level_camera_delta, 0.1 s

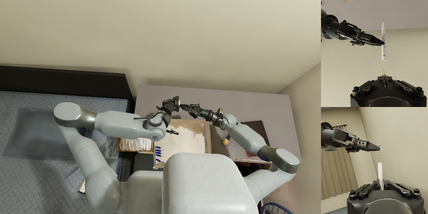R 121 988 394, -95 -17 27, 22 24 95, 9. L 102 906 413, 44 51 74, -90 24 36, 4. Camera 1289, 1 93 36, 100 -1 0

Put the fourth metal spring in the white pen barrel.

R500500500500500500491 L501507498500500500496
